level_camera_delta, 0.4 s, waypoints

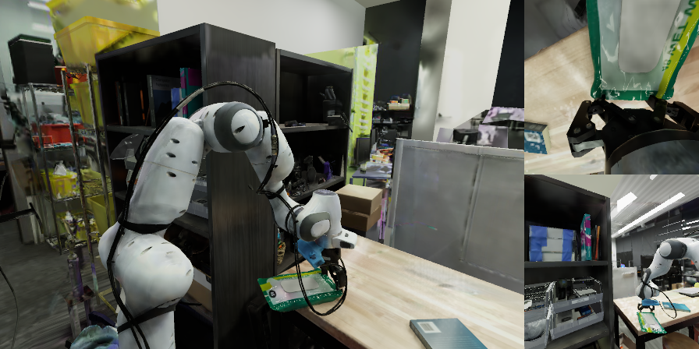R 240 588 846, 13 99 5, -31 0 95, 88. Camera 580, 0 23 97, 100 0 0

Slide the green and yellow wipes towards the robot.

R504492501500500500501
